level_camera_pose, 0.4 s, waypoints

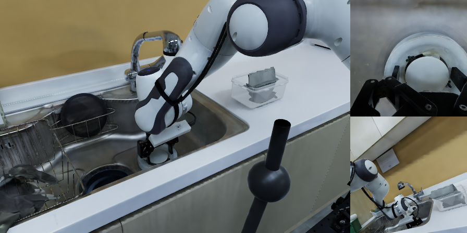R -55 651 762, 7 100 4, -85 8 -53, 88. Camera 759, 0 53 85, 100 0 0
R486663440507600504415508447088

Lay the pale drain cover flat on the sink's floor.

R478646432512599507416514448088
